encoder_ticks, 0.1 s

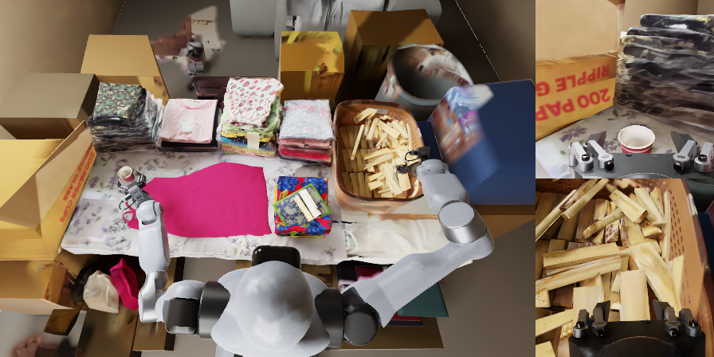R joints -119 -39 45 65 115 -20 -13, 661 -577 189, 60 -10 -79, 7 -98 18, 57. L joints 54 -61 -45 -78 -33 19 -25, 588 673 114, 72 62 -30, 65 -76 0, 84. Camera -94 18 1323, 50 1 -86, 4 -100 2
693,1603,2557,2786,3352,1821,1902,57,2665,1357,1536,1166,1675,2261,1758,84

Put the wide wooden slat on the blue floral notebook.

689,1607,2555,2786,3351,1816,1908,57,2665,1357,1536,1166,1675,2261,1758,84
